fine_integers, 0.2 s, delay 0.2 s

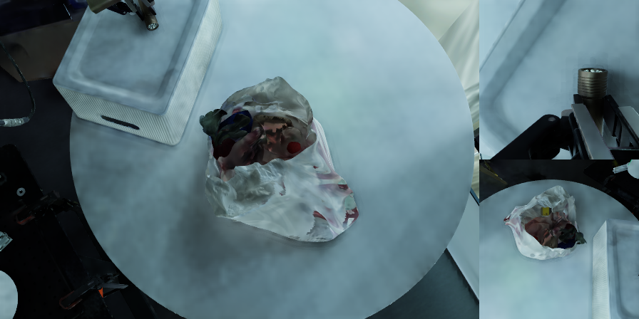R 619 342 182, 20 -16 -97, -96 18 -23, 25. Camera 486 -264 1014, 15 24 -96, 85 -53 0
61893,34213,18166,-19393,23751,-3929,2469

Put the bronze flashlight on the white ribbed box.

61487,34843,17323,-19551,23786,-3501,4551
